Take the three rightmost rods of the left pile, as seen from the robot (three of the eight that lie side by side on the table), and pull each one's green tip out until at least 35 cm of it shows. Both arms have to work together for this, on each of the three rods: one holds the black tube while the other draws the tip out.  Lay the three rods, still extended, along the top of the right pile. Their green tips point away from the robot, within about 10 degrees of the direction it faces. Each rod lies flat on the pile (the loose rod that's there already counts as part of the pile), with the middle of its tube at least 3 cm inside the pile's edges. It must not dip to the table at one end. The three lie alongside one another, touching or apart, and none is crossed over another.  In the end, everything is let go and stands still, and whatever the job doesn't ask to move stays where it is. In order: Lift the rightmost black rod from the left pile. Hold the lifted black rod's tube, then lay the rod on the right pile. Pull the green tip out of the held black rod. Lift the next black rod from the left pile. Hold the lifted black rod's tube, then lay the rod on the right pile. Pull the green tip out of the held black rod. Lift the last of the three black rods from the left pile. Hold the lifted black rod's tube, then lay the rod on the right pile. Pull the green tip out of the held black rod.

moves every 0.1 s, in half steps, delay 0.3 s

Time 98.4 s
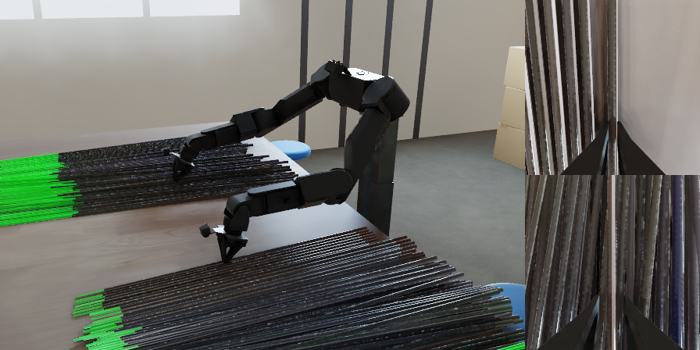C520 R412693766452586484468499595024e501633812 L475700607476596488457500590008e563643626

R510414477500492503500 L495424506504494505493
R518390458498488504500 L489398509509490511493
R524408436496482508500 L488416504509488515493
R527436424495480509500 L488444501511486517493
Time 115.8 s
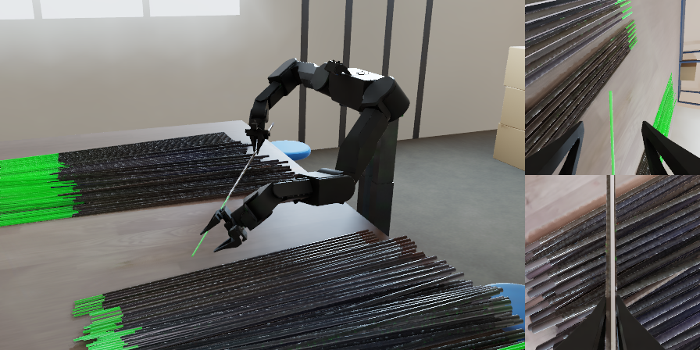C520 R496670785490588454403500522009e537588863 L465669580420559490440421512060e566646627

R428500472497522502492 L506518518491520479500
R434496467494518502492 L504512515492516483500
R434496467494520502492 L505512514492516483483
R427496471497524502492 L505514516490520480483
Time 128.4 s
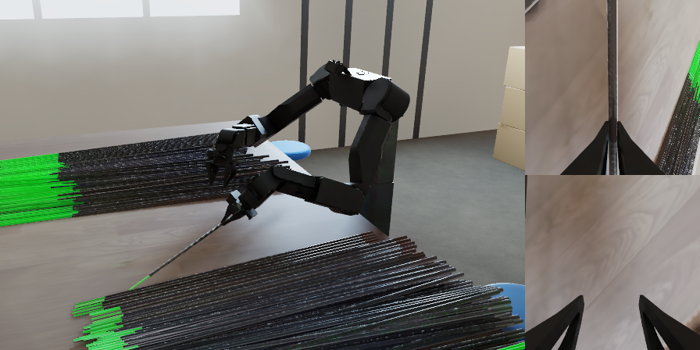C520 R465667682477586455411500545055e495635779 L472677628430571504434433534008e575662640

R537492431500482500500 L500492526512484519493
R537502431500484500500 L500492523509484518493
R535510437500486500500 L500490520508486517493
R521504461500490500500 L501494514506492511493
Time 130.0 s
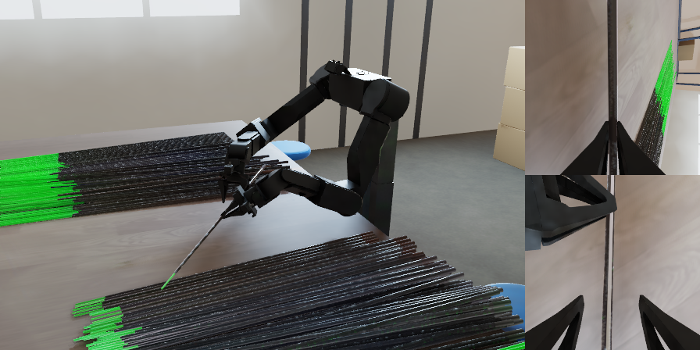C520 R477675660486586451403499525055e497634761 L471675636416555496445418516008e578672658

R508506494
R506506495
R506506495
R506504495
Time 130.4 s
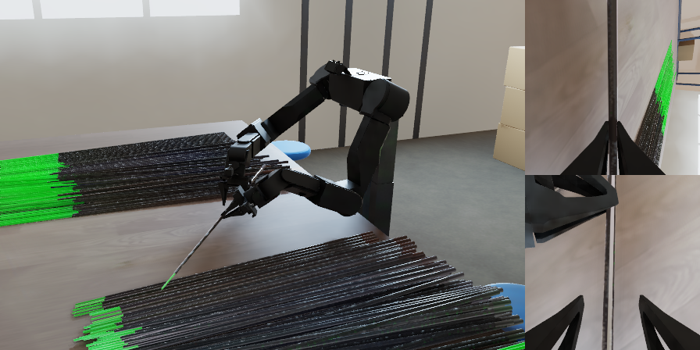C520 R478676660487586451403499525055e497634761 L471675636416555496445418516008e578672658

R506504498
hold
hold
hold
hold
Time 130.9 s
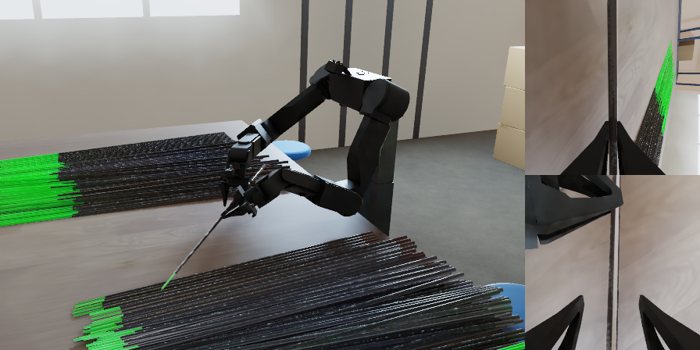C520 R479677659487586451403499524055e497634760 L471675636416555496445418516008e578672658

hold
R496500501501502502470
R494500502503506500470
R497498500500504500460
R500496497500500500476
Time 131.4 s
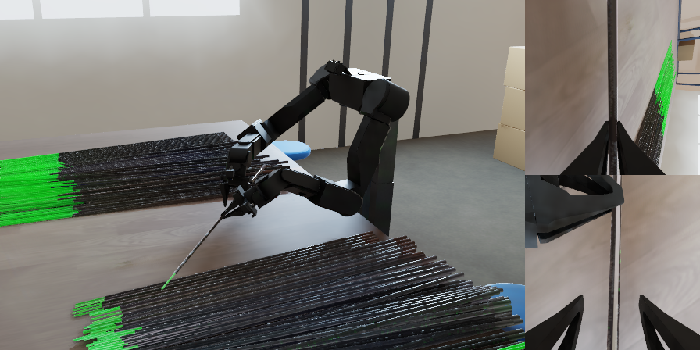C520 R479677659487586451403499524049e497635760 L471675636416555496445418516008e578672658

R500498497500500500490
R499498498500500500492
R499496498500500500492
R499496498500500500492
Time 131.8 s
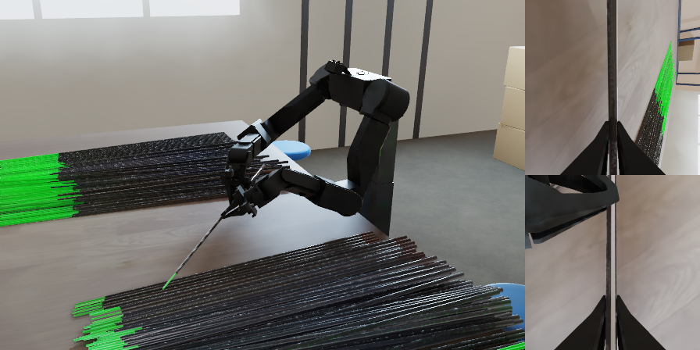C520 R478677659486587452404499526009e497635760 L471675636416555496445418515008e578672658

L500500500500500500514
L500500500499500498511
L500500500500500500509
L498498501
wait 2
R504496525 L496498495499500498540
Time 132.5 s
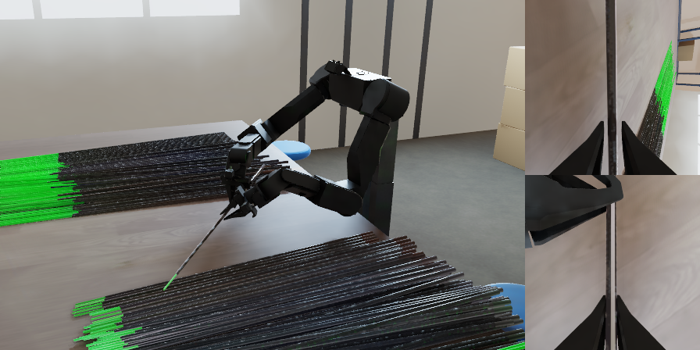C520 R478678659486587452404499526009e498635760 L471675636416555496445418515018e578672658

R507494548498498501492 L491494489499500498540
R511490570 L488492481500500500529
R509498589500498500492 L488490474500498500510
R511494585 L485488471
R513486579497496500492 L489488466
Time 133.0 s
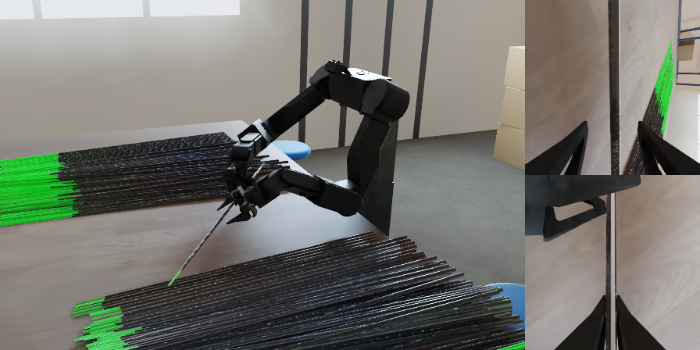C520 R480676663486587452403498525009e497635764 L471675636417555496445418515054e577672658

R514484577497494500492 L492490461
R513486581 L494490459
R512490584 L495490461499494498500
R517488583497496500492 L493488462499494498500
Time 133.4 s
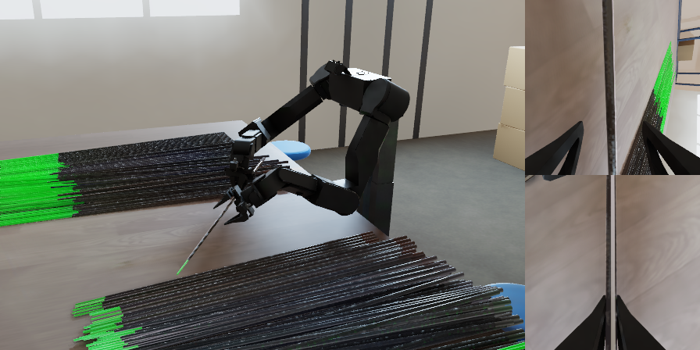C520 R481675678487587452403498523009e497637779 L469674634417555496445418515060e575670656

R517488581 L495488464
R512488584498496501492 L497488460497494500500
R515488585 L500488457497494500500
R515488585 L499490463
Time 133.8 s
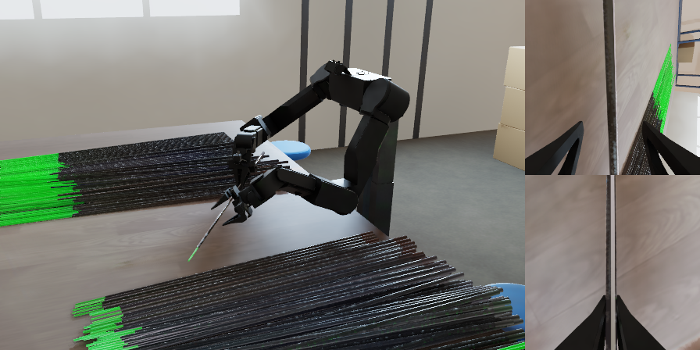C520 R483674692488587452402499521009e498638793 L467672630417555495445418514060e573669654

R517488583500496500492 L501488459500494500500
R518486582 L502488458500492500500
R513486581 L502486460498492501500
R514488583500498500492 L502486460497494500500
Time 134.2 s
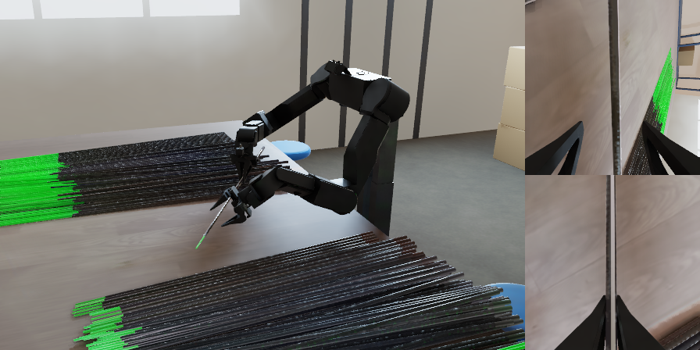C520 R486672706490587452402499519009e501636808 L467671626417556493444418513060e573668652

R518488582 L504488459499492498500
R513488579501498502492 L505486458499492498500
R512492554 L503488468
R510492543 L505490471
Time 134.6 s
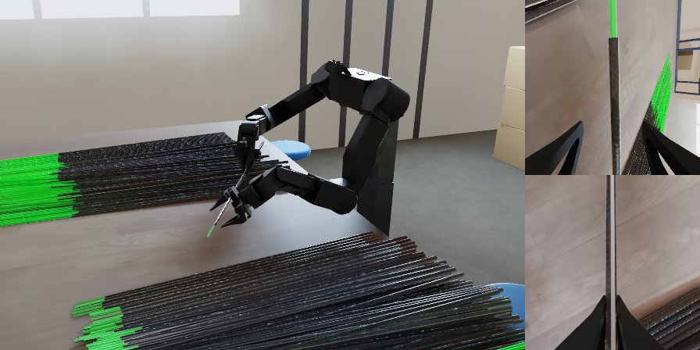C520 R488670720491587451402500517009e505632821 L467670622417555491444418512060e572667651

R513492540500496500492 L507492469498494501500
R511494547 L505490468498494501500
R506494541 L505490474
R509494531 L504492476499496498500
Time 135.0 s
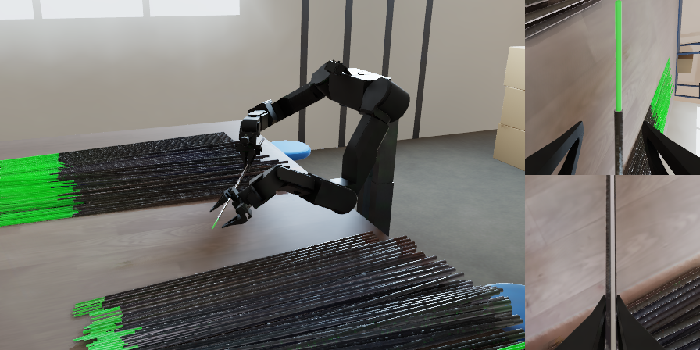C520 R489669729491587451401499516009e508628830 L468669619418556490443418510060e572666650

R511494527 L503490475
R508496527 L503488475
R508496527 L503488475498496501500
R508496527 L503492475
